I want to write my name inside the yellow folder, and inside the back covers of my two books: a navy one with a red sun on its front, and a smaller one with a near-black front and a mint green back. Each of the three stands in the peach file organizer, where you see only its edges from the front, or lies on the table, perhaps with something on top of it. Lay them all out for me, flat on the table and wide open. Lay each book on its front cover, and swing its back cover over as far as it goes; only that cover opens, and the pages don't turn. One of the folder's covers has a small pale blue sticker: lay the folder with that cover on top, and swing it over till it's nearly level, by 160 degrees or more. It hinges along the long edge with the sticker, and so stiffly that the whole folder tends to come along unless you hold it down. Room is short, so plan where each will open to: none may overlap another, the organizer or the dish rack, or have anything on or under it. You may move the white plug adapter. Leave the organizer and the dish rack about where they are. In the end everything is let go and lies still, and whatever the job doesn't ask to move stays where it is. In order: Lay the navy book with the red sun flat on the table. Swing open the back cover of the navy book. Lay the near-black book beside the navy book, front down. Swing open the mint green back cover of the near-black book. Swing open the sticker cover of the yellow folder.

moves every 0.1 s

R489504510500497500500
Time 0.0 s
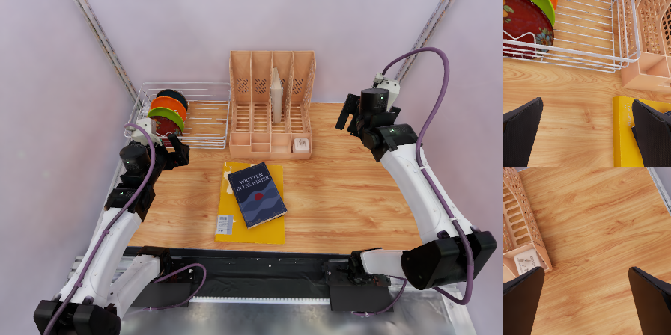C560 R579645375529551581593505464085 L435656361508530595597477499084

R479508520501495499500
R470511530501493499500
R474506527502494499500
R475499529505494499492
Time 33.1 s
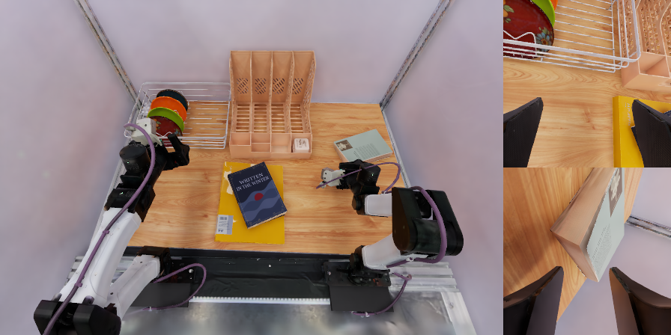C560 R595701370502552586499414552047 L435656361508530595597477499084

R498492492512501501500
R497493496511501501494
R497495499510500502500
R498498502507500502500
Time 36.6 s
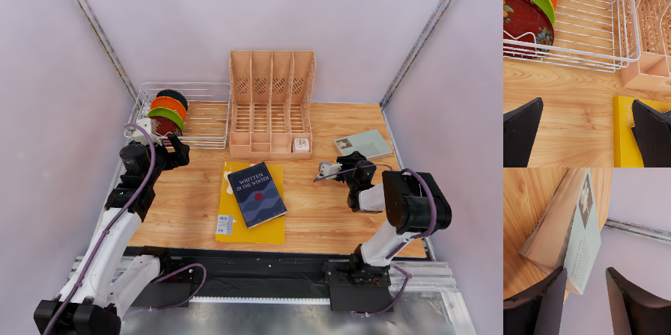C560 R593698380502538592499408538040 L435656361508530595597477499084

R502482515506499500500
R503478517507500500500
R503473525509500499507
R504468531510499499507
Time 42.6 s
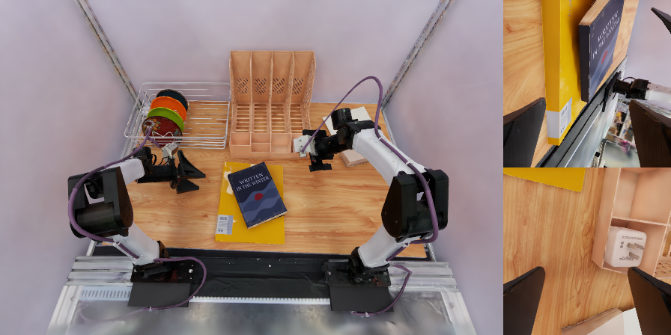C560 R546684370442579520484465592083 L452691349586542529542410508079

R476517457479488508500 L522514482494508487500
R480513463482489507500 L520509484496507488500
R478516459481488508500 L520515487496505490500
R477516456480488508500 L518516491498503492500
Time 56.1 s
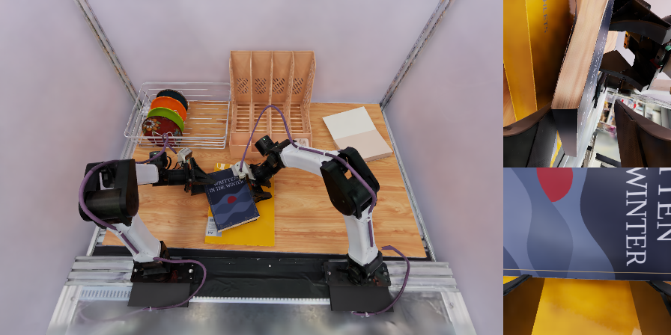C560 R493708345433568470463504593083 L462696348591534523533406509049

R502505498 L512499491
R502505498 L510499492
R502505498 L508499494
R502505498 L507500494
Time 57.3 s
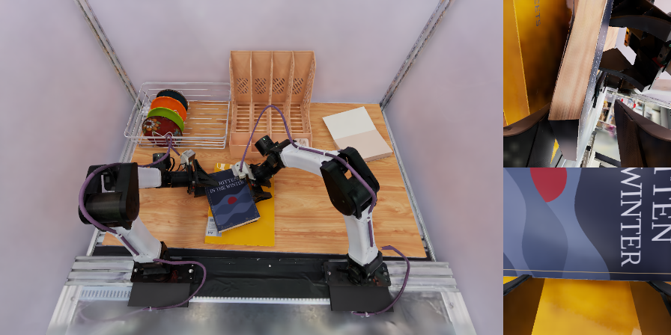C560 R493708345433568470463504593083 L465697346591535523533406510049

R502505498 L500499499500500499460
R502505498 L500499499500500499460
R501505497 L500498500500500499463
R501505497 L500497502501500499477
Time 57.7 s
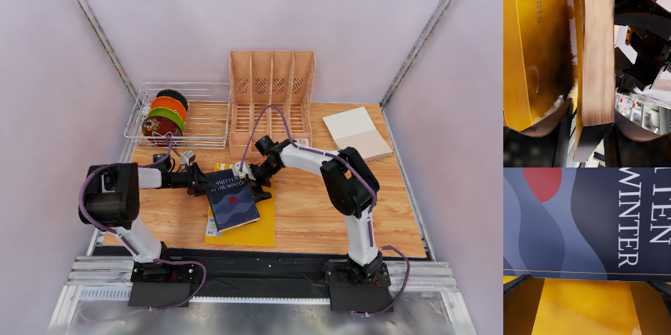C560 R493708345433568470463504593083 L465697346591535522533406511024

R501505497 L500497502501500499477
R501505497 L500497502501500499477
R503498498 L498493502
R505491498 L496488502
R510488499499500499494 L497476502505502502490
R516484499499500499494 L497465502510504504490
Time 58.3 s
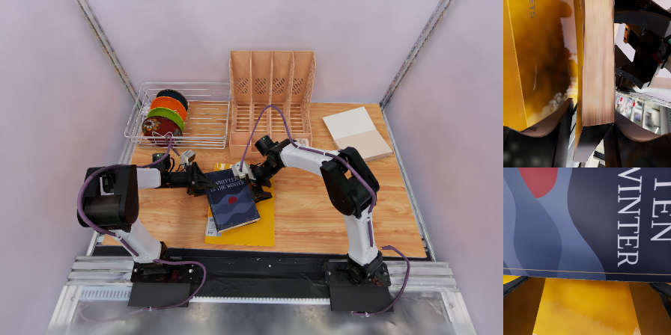C560 R493708345434568469463506593080 L465694345591535522534406509024

R518481499500500500493 L497458504514506506490
R519479500 L498461503514506508490
R519477500 L499470500511505508490
R513477500 L498486498504503507490
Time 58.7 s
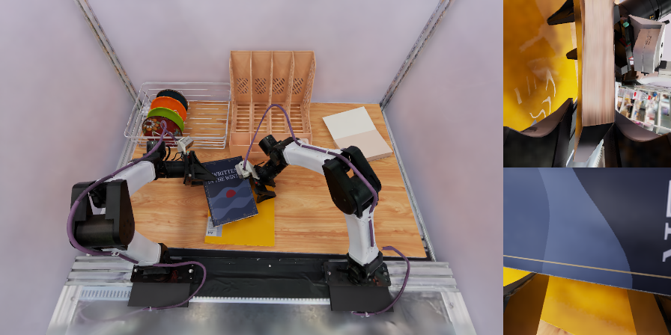C560 R497707344435569467464510593075 L465681346591534522537408490024

R513474500503499502494 L497497499500501506490
R513472501504499503494 L496503502499499505490
R515471502504499503500 L496504504499499504490
R514471503504499504500 L496503505500499504490
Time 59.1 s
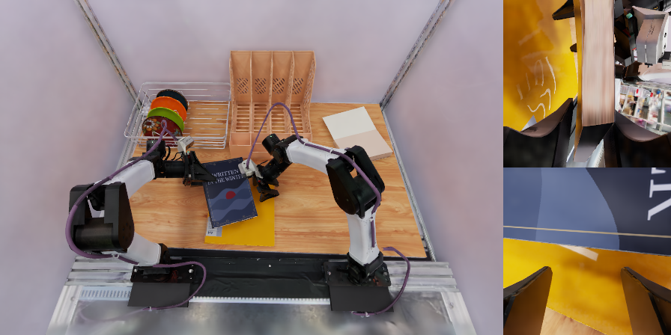C560 R500706344436569467464511593070 L465680345591536521538408490024

R513472502504499504500 L496502505500499504490
R511473501504499504500 L496502505500499503490
R510473501504499504500 L497502504
R510473501504499504500 L498503502
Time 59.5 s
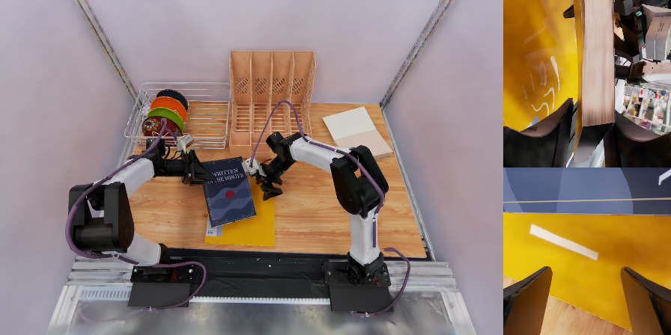C560 R503704345436570467464511593070 L464680346590538521541410489024

R508474501504499505500 L498503501
R506476501504499505500 L499502501
R503477501504499505500 L499502501
R502478500504499505500
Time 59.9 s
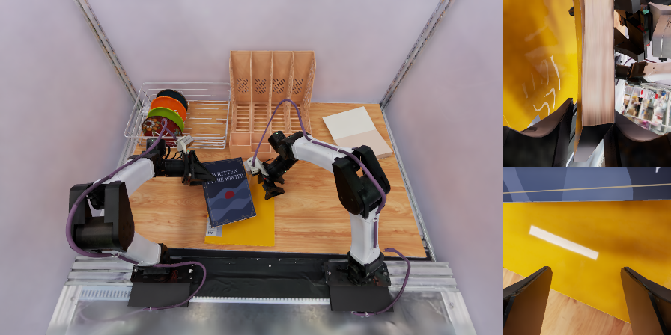C560 R504703345436570467464511593070 L464681346590539521541410490024

R501478500504499505500
R501478500504499505500
R501480500504499504500
R501486499502499503500
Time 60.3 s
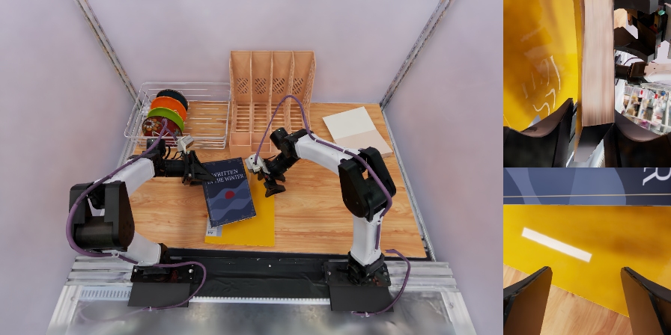C560 R504698346434569470463505593070 L464681346590539521541410490024

R500495497
R501502497
R500504498
R500504499
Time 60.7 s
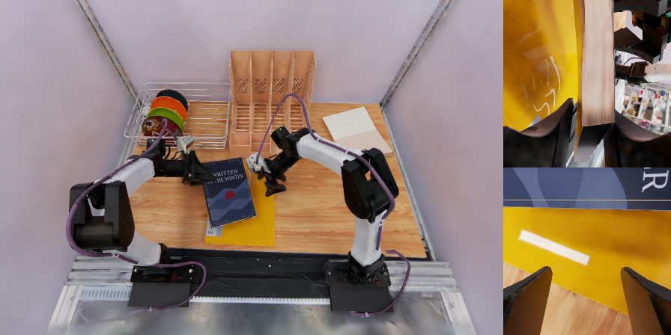C560 R505697345434568470462504592070 L464681346590539521541410490024

R500505499
R500505499
R500505499
R500504500
R500503500
R500503500
R500503500
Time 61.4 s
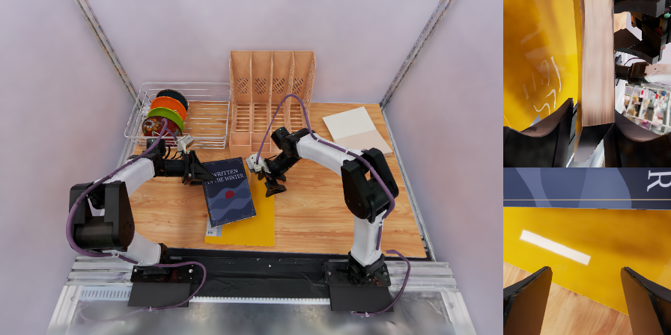C560 R505697345434568469462505592070 L464681346590539521541410489024

R500503500
hold
hold
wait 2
R514495499496505502500 L505492499505503499490
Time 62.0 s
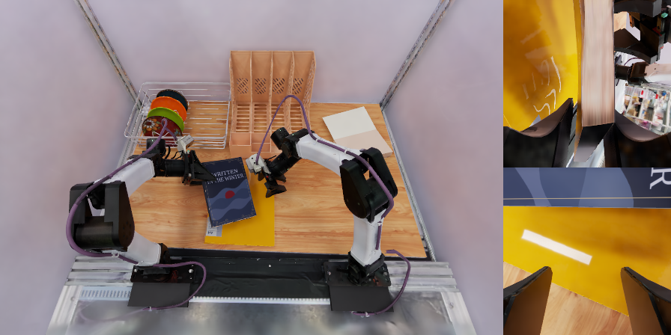C560 R505698345434568469462506592070 L464681346590539521541410489024

R528490498492510504500 L510484499511507498490
R533488497491512504500 L512481499513508498490
R536478497492514506495 L516474499518511497490
R534470495493514508495 L519468498521513496490
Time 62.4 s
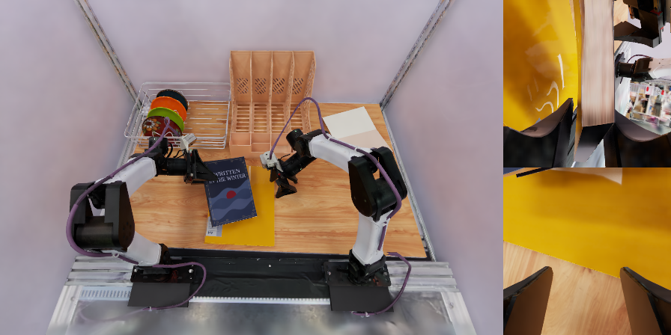C560 R516698345429564471474515595067 L467680346590538519541411482024

R528471493493512508500 L517467498521513495490
R532474491491515508500 L519463496524514494490
R533476488489517508500 L520461495526516494490
R524481487491513506500 L517467494522513495490
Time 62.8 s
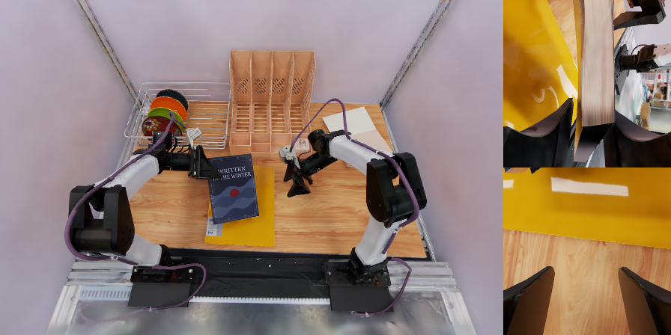C560 R527694343421557477489523597065 L471674347593533515537415463024

R526478487491514507495 L518466493523514494490
R527477486491515508495 L518467491524514494490
R522482486491512507500 L515472493521512495490
R524481486491515507500 L518469493524514494490
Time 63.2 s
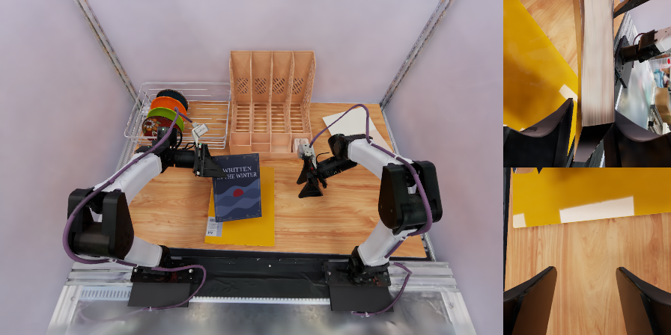C560 R536690341415551486503532595060 L475669345595529510530420447024

R522481485491516508500 L520468493526515494490
R526481479488519509495 L523467492530516493490
R530479480488521510495 L524467491532517493490
R527480481488521510494 L524468491533517492490
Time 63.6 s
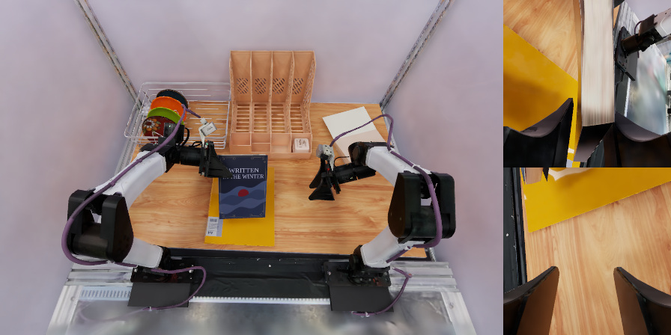C560 R545687337410544498519542589055 L481665343597525502519431430024

R524483480487521510500 L524468492534517492490
R521484479487521510495 L525471493535517492490
R520485480488521510500 L525472493535517492490
R519486481488522510500 L526474494536516491490
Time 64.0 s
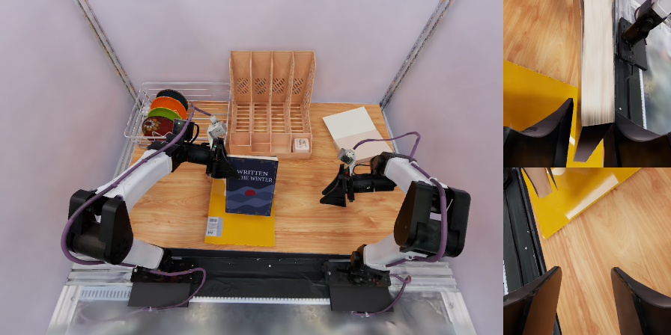C560 R554684332408538514534554577050 L488661341597522493505450414024

R518487482488522511500 L526477495536515491490
R516488483488522511495 L528480497536515491490
R515489484488521511495 L528482498536514491490
R514490485488521511494 L530483501536514491490
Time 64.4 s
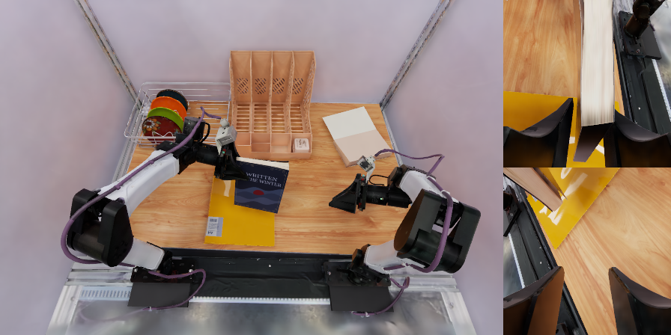C560 R561683327411532532545566560045 L496659339597520484490473404024

R515491486488521510500 L532487503536513491490
R514492486488522511500 L534491505536513491490
R514492487488522510500 L535493506537512490490
R514493488489522511500 L536495508538510490490
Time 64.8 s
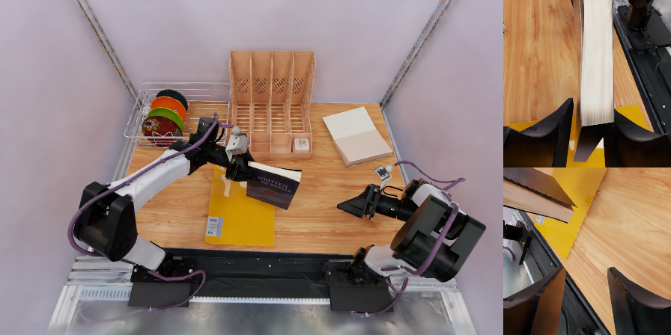C560 R567682324418529550551576540043 L505660337595518474475496403024

R515494489489521511500 L538495510539509490490
R516495490489521512500 L540496512540508489490
R515496490488521512500 L542497514540507489490
R516497489488521512500 L544499515541506489490
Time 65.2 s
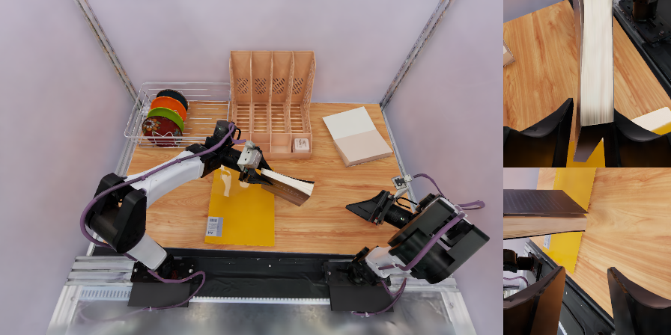C560 R574681322430527566551584520043 L515663336592519467463521409024

R517498489488521512500 L546499516542505488490
R520499488488520512500 L548499515543504487490
R520500486487519513500 L549499516543504487490
R521503483486518513500 L551499515543503486490
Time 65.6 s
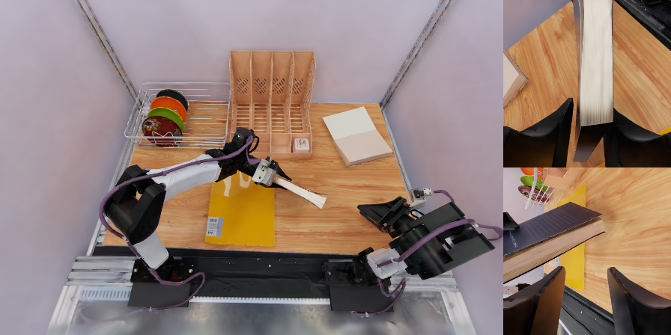C560 R583681320447526581544590500043 L527669334590523463456544422024

R520504481486517513500 L553498516543502485490
R511504484489510510500 L541492517537500486490
R512504483489509511500 L541491516537500486490
R515505482489510511500 L544489516538500485490
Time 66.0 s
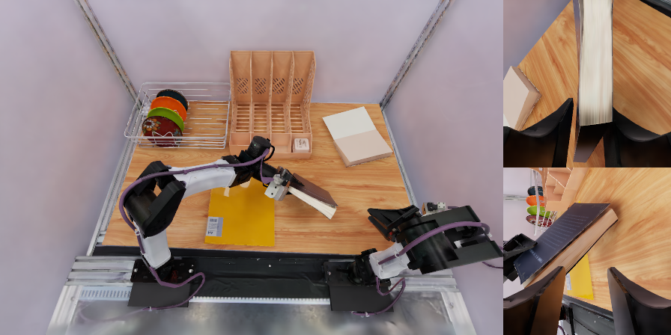C560 R590682317459528587534593486043 L537676333589527462454561435024

R514504483490509510500 L540485516535499485490
R518505480490510509500 L544489512535500484490
R520505476490509509500 L545491510535500484490
R520505476491509509500 L543488512534499484490
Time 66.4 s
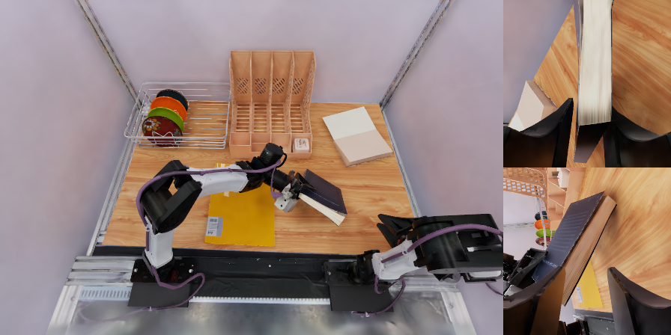C560 R598684312471531591522594475043 L547681332588528462455574451024

R521506473491509510500 L546492510535499484490
R520507472491509510500 L546494508535498484490
R518507473491508510500 L542493509533497485490
R509504481493504507500 L544496507533497485490
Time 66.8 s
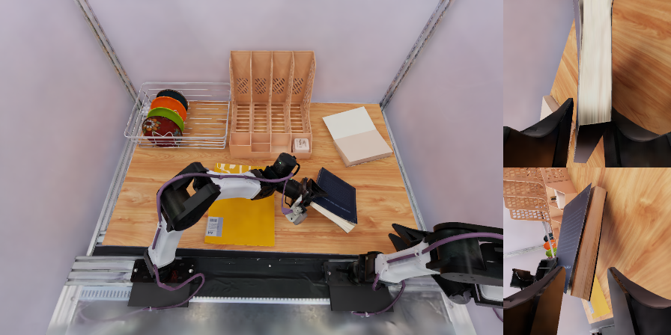C560 R606686305482533593510594468043 L557686329588529462458585469024

R500502490494498505500 L544498505533497486490
R495501494495496503500 L543499505532496486490
R496500495496496502500 L542501503531496486490
R496500495497496501500 L537501503529495486490
